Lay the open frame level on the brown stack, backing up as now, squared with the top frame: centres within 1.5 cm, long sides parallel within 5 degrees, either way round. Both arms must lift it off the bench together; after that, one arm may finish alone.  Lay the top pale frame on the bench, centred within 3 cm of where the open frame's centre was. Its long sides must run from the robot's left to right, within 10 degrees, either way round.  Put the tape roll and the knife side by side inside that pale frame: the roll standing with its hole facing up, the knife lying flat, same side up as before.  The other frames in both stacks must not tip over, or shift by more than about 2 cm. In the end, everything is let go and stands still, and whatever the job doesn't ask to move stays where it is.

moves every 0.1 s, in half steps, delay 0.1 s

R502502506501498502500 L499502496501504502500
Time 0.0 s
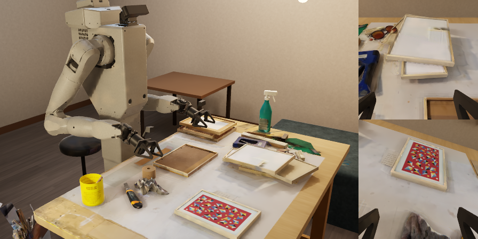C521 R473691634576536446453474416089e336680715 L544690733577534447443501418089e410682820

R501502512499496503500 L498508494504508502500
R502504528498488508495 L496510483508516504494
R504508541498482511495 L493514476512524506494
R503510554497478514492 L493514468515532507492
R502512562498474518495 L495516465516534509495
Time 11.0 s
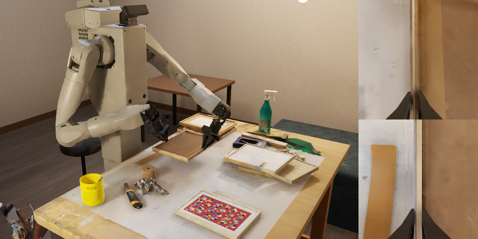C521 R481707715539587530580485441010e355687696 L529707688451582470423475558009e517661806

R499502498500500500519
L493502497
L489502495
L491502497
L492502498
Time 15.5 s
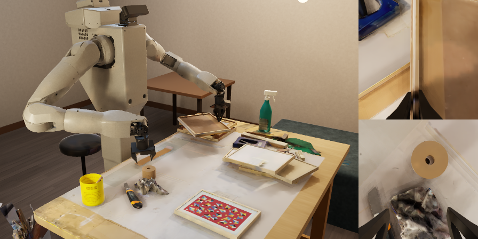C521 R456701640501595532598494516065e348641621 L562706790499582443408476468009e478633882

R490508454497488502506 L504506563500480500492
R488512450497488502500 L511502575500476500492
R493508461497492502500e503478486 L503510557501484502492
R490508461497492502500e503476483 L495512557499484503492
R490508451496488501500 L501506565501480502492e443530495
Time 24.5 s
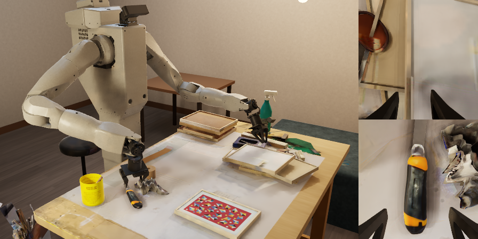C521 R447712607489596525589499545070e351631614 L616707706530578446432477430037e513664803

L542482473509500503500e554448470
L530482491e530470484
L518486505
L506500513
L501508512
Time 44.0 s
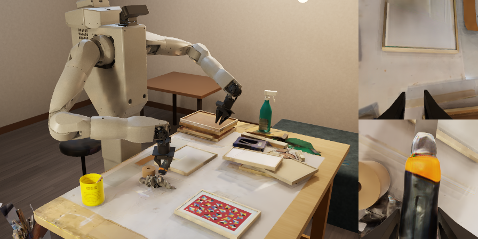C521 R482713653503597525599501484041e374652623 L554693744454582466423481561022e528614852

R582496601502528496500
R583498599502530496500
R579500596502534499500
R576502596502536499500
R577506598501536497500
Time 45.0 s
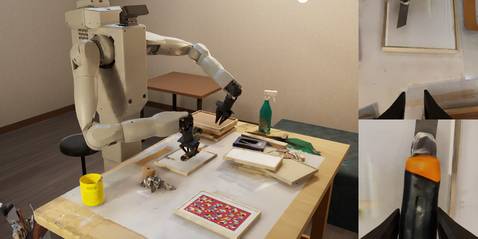C521 R515718693517596521579499439041e402676653 L554693744454582466423481561022e528614852

R496540508
R503526501
R503514501e494520541
R503508505e494522548
R499508513
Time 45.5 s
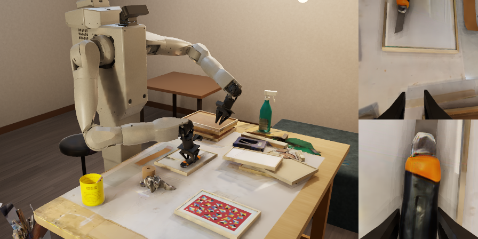C521 R515726690517597518578498437041e400680660 L554693744454582466423481561022e528614852

R492508520
R497502507
hold
hold
R501498502500498500516
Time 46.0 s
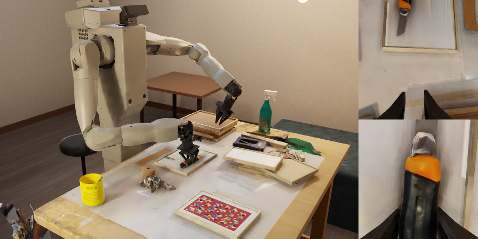C521 R514728692516597520578499437041e399681664 L554693744454582466423481561022e528614852

R500498500500500500516
R500500500500500500511
hold
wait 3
R500488500
R500476500
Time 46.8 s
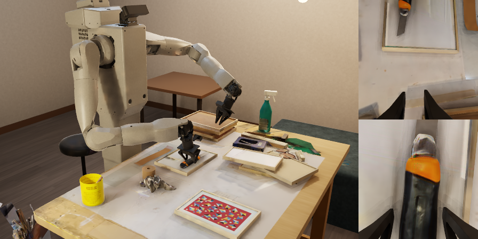C521 R514727693516597520578500438055e399681664 L554693744454582466423481561022e528614852

R494446492
R486424483e492492481
R453430457502496496511e453494471
R427448443505492494511
R392484436506490498515
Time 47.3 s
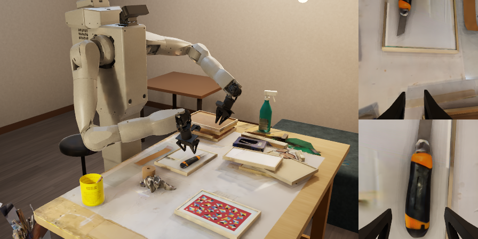C521 R511710689519595523580498440062e395680659 L554693744454582466423481561022e528614852

R383502433506490501510
R385508436506492498513
R388508436506492498509
R388510439506492498513
R388510439506490498509
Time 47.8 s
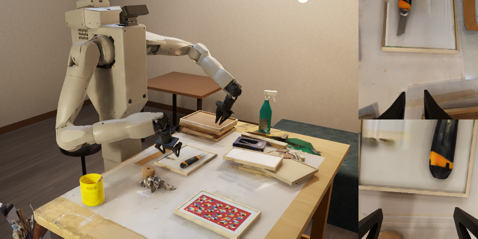C521 R486708673520593530584499446083e368675651 L554693744454582466423481561022e528614852

R394510442504492499505e389444462
R400512447506492501500e401440462
R416510456504492502500
R434506458500496500500
R455506480503496501500
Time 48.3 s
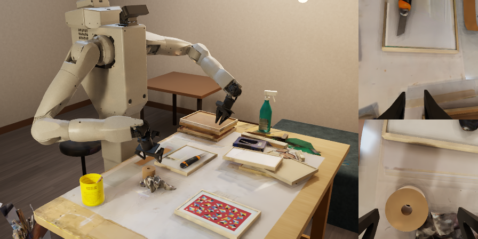C521 R464709658520591535587499451089e346664644 L554693744454582466423481561022e528614852

R469506494
R483504497
R493502497
R497500499
hold
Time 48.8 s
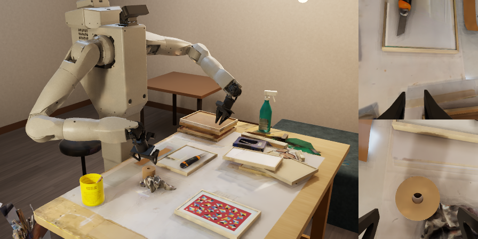C521 R460710657520591537588500453089e341661644 L554693744454582466423481561022e528614852

hold
R498506501
R499512503
R502530506
R502546511
R502556513
R504552512
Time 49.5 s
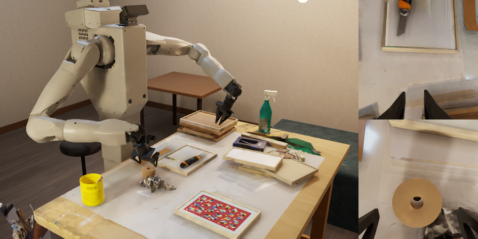C521 R460715658520591537588499453089e341662645 L554693744454582466423481561022e528614852

R503544508
R503538505
R501532504
R501526504
R501518502
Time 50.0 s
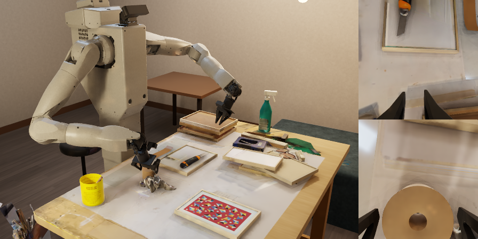C521 R461724660520591537588500453089e342665648 L554693744454582466423481561022e528614852

R501512502
R501506502500500500494
R501504502500498500494
R500504500500498500489
R500504500500500500489
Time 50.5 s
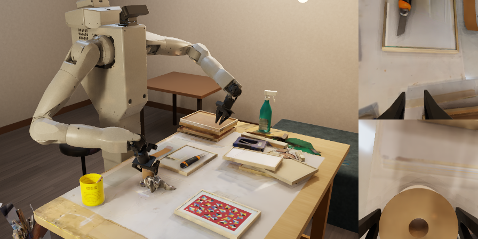C521 R461726660520590538589500454081e342666649 L554693744454582466423481561022e528614852

R500502500500500500489
R500500500500500500489
R500500500500500500489
R500500500500500500489
R500500500500500500494
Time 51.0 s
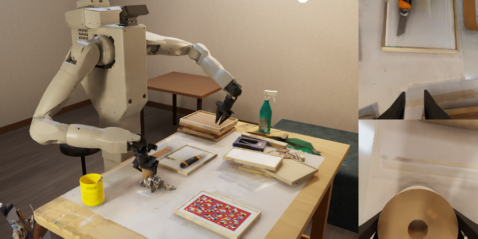C521 R461726660520590538589500453068e342666649 L554693744454582466423481561022e528614852

R500500500500500500494
R500500500500500500494
R500500500500500500505
hold
hold
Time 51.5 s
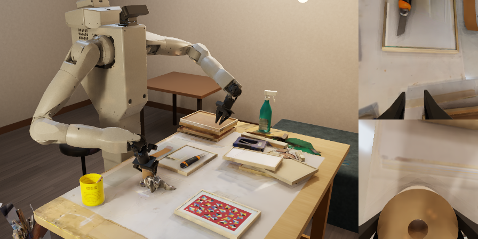C521 R461726660520590538589500453068e343666649 L554693744454582466423481561022e528614852

R500488500
R500476500
R507448510
R517422517
R543426545
R567442568
R581462590
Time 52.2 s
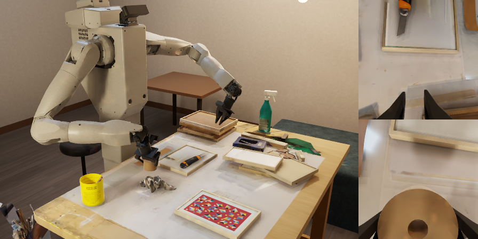C521 R464716665518591536588501453068e346667648 L554693744454582466423481561022e528614852

R583472603
R585480595
R585484592
R586486589499502496500
R585486592
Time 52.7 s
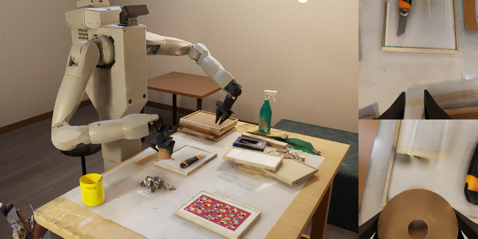C521 R483712690519591537588500453068e366677655 L554693744454582466423481561022e528614852

R584490593
R585492595
R566510571
R547526548
R524536520
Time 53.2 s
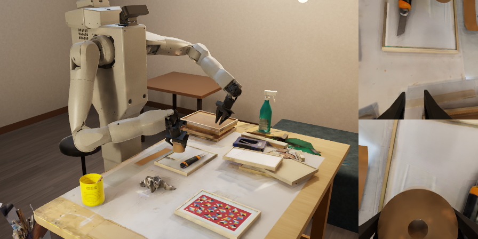C521 R500714711520591537588500453068e385684666 L554693744454582466423481561022e528614852

R506542505e496514539
R498536501e490514538
R496530508
R496516515
R499506506
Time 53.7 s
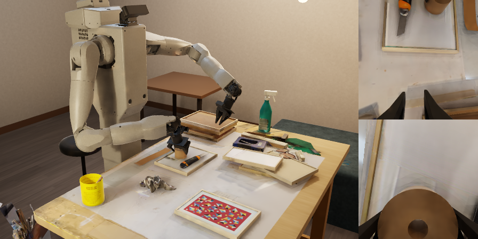C521 R502723712520591536588499452068e385686673 L554693744454582466423481561022e528614852

R499502503
Re499504516
Re499504513
R499500506
hold
